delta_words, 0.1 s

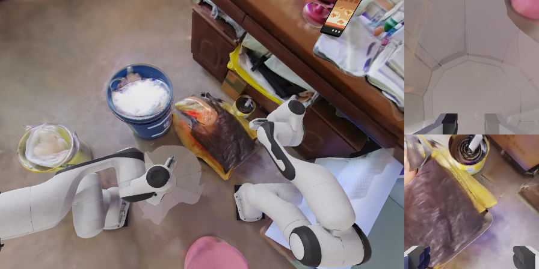R 443 914 314, 0 100 1, 100 0 2, 78. L -60 910 44, 0 100 0, -40 0 -92, 24. Camera 1200, 12 95 28, 99 -12 0

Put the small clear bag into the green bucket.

L left 19 up 53 away 14 ccw 3 close 5
